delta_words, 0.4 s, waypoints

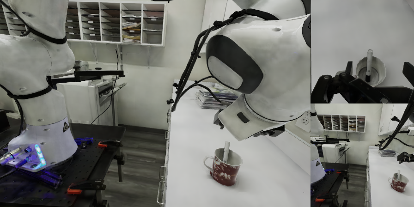R 271 206 375, 27 68 68, 93 0 -37, 88. Camera 424, 2 34 94, 100 -6 0

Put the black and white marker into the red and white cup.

R away 1 tipaway 0 close 1
